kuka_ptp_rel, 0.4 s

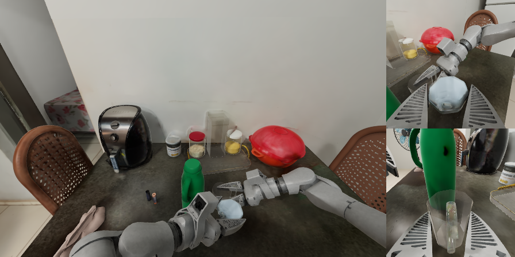R joints -56 -47 -32 -75 25 10 65, 326 -91 53, 14 88 -46, 99 -15 0, 86. L joints 89 44 32 -151 -26 45 4, 200 -98 156, 53 -70 -47, -80 -60 0, 91. Base. Camera -117 26 662, 87 0 -50, 0 -100 -1

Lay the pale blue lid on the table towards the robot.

R: PTP_REL {A1 1.14, A2 -0.46, A3 -2.69, A4 0.86, A5 1.85, A6 1.35, A7 -1.11}
R: GRIP(74.7)
L: PTP_REL {A1 -0.98, A2 -2.22, A3 8.64, A4 16.05, A5 8.06, A6 -14.20, A7 -2.07}
L: GRIP(80.3)
